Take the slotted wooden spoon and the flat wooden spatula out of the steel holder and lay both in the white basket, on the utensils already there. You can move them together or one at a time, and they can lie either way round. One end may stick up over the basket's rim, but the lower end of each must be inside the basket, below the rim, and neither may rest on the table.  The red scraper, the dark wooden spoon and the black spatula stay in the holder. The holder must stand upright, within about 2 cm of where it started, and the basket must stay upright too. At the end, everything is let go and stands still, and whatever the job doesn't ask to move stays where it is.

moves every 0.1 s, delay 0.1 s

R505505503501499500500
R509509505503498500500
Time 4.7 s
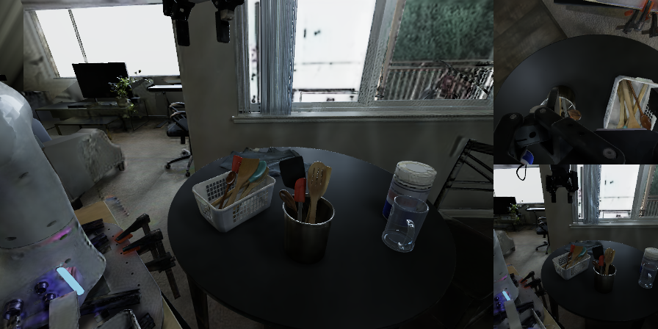C527 R483502351497599490421503561088e379447304

R519519511505497499500
R528527516508495499500
R529529518509494499500
R531531520510494500500
R532531521510493500500
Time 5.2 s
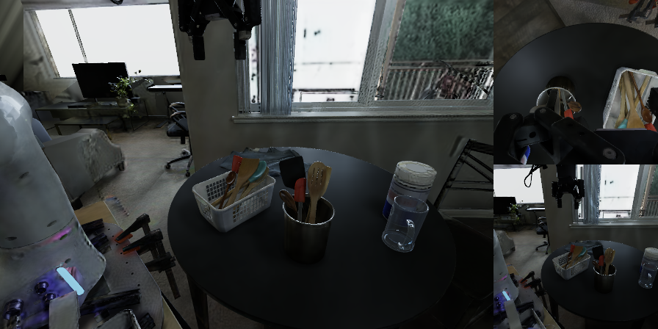C527 R490509355499600496419501558088e383446305

R533532522510493499500
R534532523511493499500
R534533523511493499500
R535533523511493499500
R535533523511493499500
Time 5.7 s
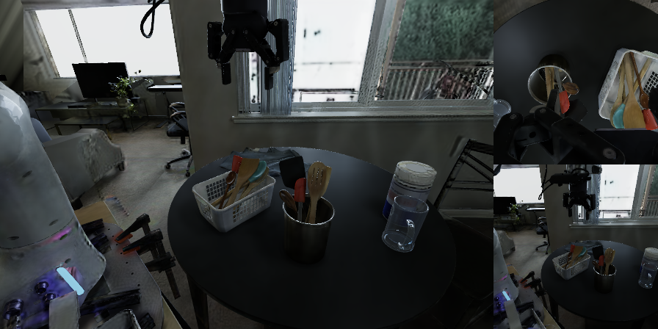C527 R501521361500600507415496552088e392443308

R536533523510493499500
R536532523510493499500
R537532522510493498500
R539532522510493498500
R540531521510493498500
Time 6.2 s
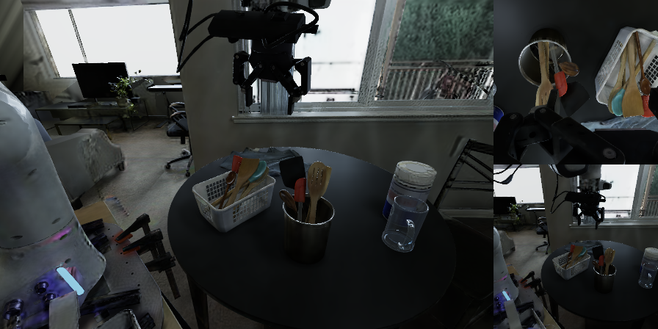C527 R512534369499598520411491544088e403441314

R541530521509493498500
R543530521509493497500
R545530521508493497500
R546530521508493497500
R547531520507493497500
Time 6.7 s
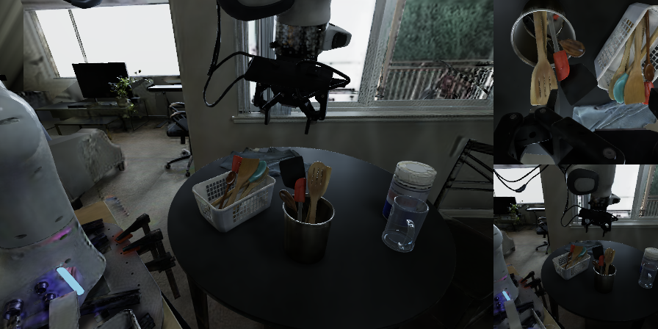C527 R523546376498594533408486536088e416440325

R547531520507493496500
R548532520507493496500
R547533520507493496500
R547533519507493497500
R545532518508493498500
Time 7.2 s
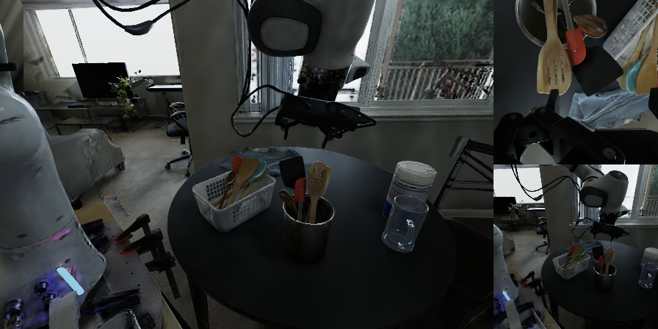C527 R536558383499590543405485528088e430445342

R543531519508492499500
R538526518507493499500
R534523517507493499500
R530518517507494499500
R526514515507495499500
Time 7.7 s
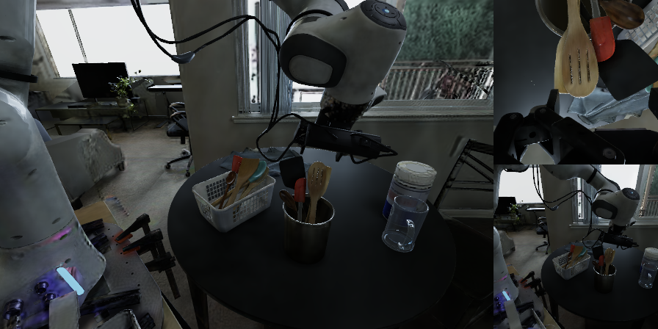C527 R547569388497587549403485521088e444454353

R522510512506495499500
R519507511505496499500
R517505510505496499500
R515503510505497499500
R514503509505497499500
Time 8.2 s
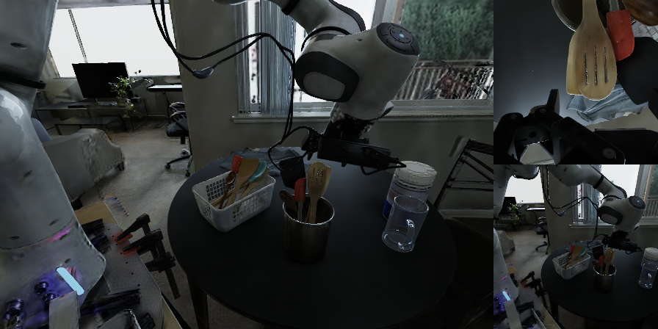C527 R552574391496585553403485517088e451460356

R513502508504497500500
R512502508504497500500
R512502508504497500500
R510500508504498499500
R508499507504498499500
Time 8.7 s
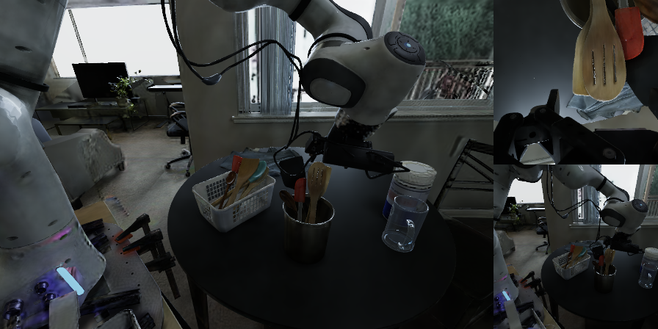C527 R555576392495584554402485515088e453462357

R507497506503498499500
R506496505503498499500
R506496505503499500500
R505496504503499500500
R505497503
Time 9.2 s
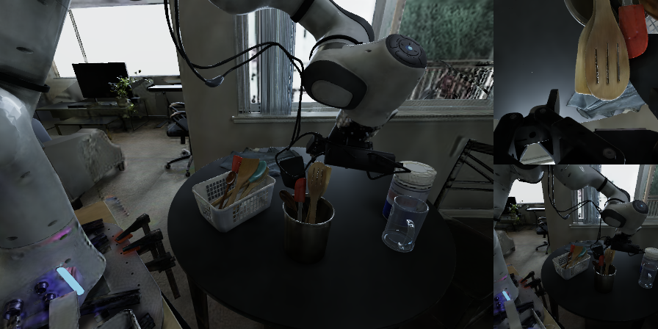C527 R556576393495583555402485514088e454463357

R503498502
R502500501
hold
hold
hold
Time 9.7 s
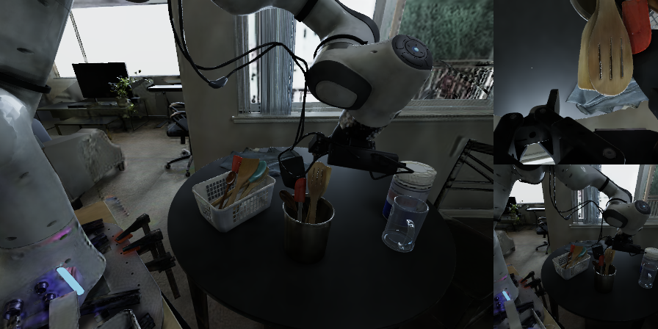C527 R557576394495582557402484513088e455464357

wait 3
R498502502
R497505503
R493515509500501499500
R491523513499502499500
R490529515499503499500
R491531513498503498500
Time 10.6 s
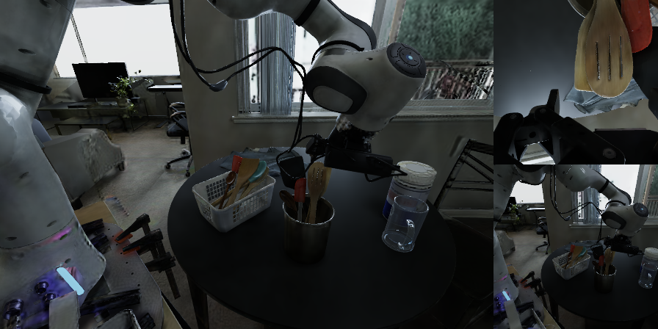C527 R555579397494581558402483513088e456465358

R493528511497502498500
R495519505497502498500
R498515503497502498500
R499512503498502497500
R500511503498502497500
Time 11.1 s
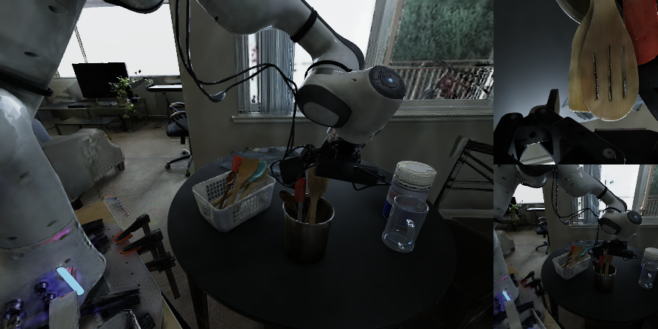C527 R553587402494581558402483514088e457468361

R500512503498501497500
R499512503498501498500
R500510501497501498500
R501509501497502498500
R502509502497502497500
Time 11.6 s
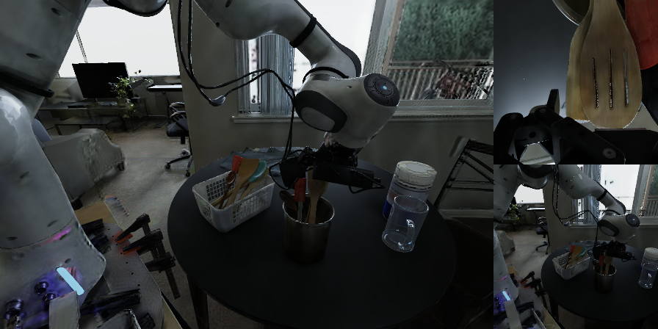C527 R553589403494581558402483514088e458469361

R503508502498502497460
R502507501498501497460
R502505499497501498460
R503504498497501498460
R503503499497501498460
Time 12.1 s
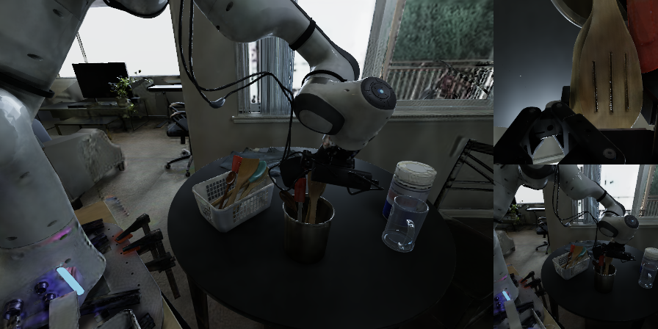C527 R552591404494581558402483514062e458470362

R503503498497501498460
R503503498497501498460
R502503498498501498460
R501503498
R500503497
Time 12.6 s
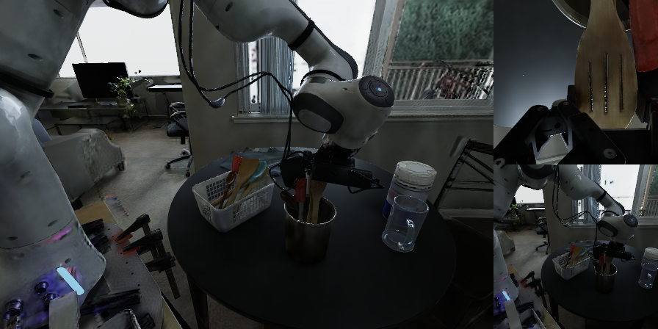C527 R553591405496582557402485515057e458470362

R499503497
R498503497
R498503497
R498503497
R498503497
R498503497
R498503497
R498503497
R498503497
R498503497
R498503497
R498503497
R498503497
R498503497
R498503497
R498499499
R498495500
R499483503
R500470506
R501451509
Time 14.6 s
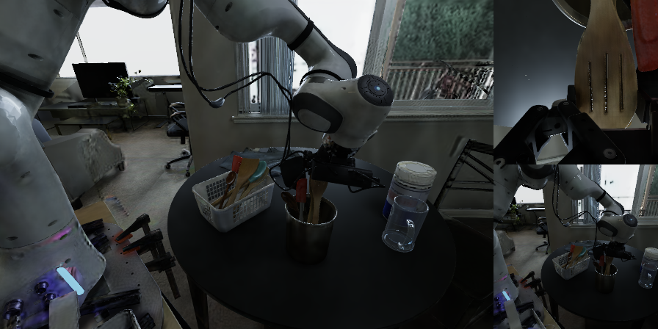C527 R554591405497582557402486515057e457469362

R500434512
R500420513
R499413514
R496412513501499503490
R493413512502499504490
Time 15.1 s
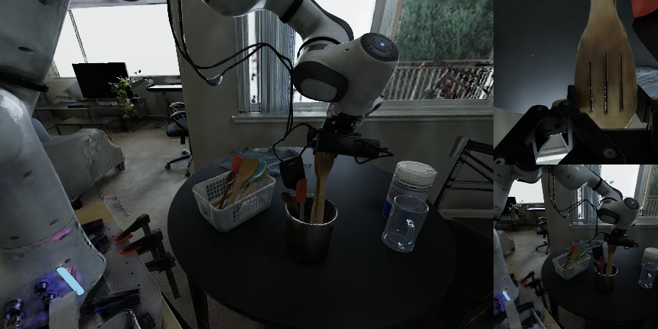C527 R557572408500583555402489517057e452463360

R492418510502499505490
R491423509501498505490
R491438506501498505490
R491452504500498505490
R490469501500498505490
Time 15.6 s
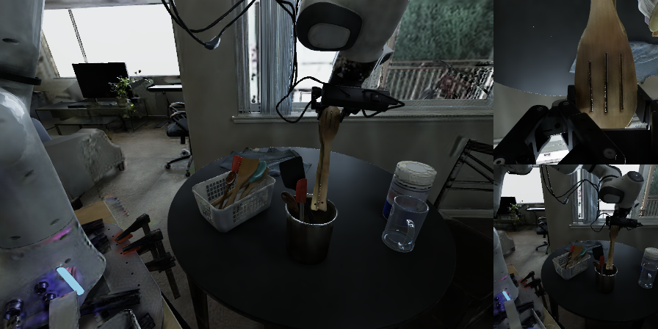C527 R558548412501582557402489517057e446456355

R490480500500498505490
R490486499500498505490
R490487499500498504490
R490487499500498504490
R490487499500498504490
